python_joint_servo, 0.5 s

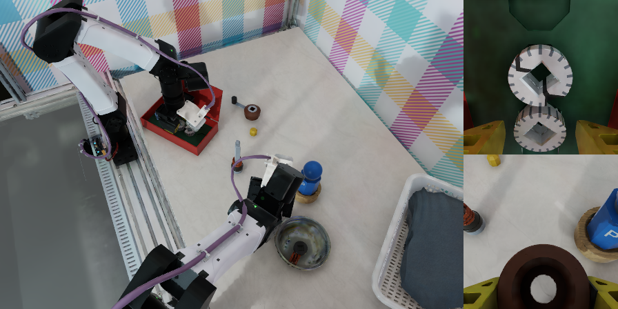R joints 29 81 43 -8 -17 -15, 305 -88 115, 45 57 -69, 78 -63 0, 52. L joints -14 76 37 -50 0 43, 183 263 31, 1 0 -100, -83 -55 -1, 48. Camera 46 -413 865, 23 50 -83, 91 -42 0
right.servo_j([0.499, 1.409, 0.754, -0.140, -0.297, -0.265])
right.gripper.move(0.052)
left.servo_j([-0.238, 1.320, 0.652, -0.881, -0.006, 0.758])
left.gripper.move(0.048)

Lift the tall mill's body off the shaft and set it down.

right.servo_j([0.485, 1.448, 0.670, -0.003, -0.321, -0.283])
right.gripper.move(0.045)
